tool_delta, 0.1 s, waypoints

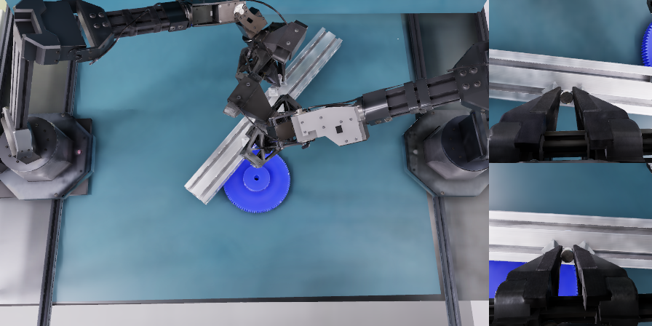R 20 859 321, -39 88 27, 55 -2 83, 10. L 80 855 443, 47 84 -29, -52 -1 -85, 10. Camera 954, 0 96 28, 100 0 0

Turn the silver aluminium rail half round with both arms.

R527506500493504511490 L523505501492504512490
